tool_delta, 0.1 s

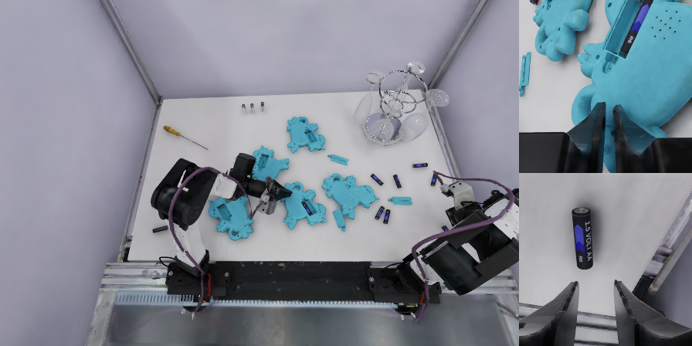R 548 879 265, 3 95 30, 93 -14 34, 27. L 40 888 413, 94 29 -19, -34 67 -66, 7. Camera 934, -6 87 49, 100 6 0

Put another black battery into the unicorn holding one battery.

R503495504503504500501 L490526501495496488501
